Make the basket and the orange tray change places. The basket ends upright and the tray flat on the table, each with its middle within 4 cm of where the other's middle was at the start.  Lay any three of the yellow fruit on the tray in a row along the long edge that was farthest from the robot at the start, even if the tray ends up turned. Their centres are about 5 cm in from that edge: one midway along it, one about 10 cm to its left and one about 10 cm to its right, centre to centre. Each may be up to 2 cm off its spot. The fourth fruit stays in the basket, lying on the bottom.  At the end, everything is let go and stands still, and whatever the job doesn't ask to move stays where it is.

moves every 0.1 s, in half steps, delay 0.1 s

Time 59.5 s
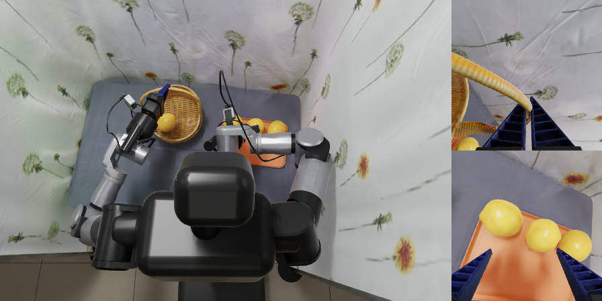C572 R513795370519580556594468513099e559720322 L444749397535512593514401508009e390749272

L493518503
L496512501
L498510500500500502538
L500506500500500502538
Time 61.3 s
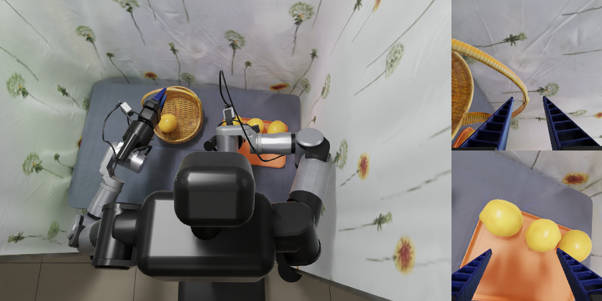C572 R513795370519580556594468513099e559720322 L440749387534513593515402509045e388748263

L488466457
L498490487
hold
hold
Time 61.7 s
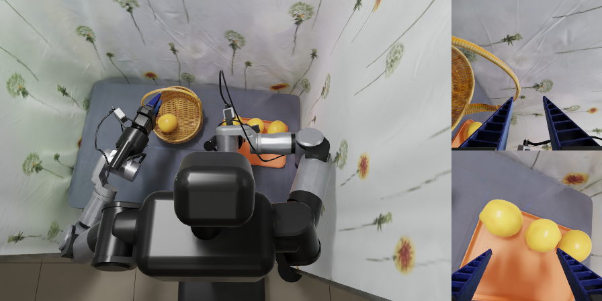C572 R513795370519580556594468513099e559720322 L438745382534513593515402508045e385746257

hold
hold
hold
hold
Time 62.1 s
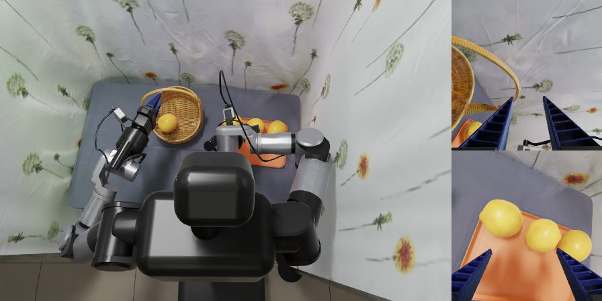C572 R513795370519580556594468513099e559720322 L438745382534513593515402508045e385746257

hold
hold
hold
hold
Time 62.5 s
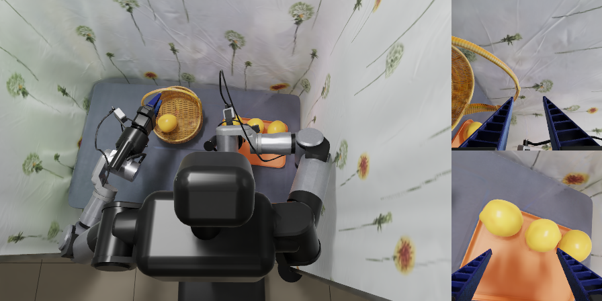C572 R513795370519580556594468513099e559720322 L438745382534513593515401508045e385746257

hold
hold
hold
hold
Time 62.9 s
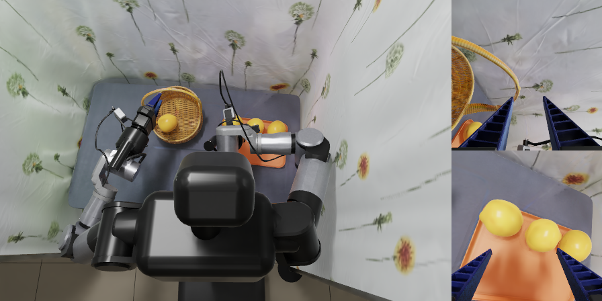C572 R513795370519580556594468513099e559720322 L438745382534513593515401508045e385746257

done
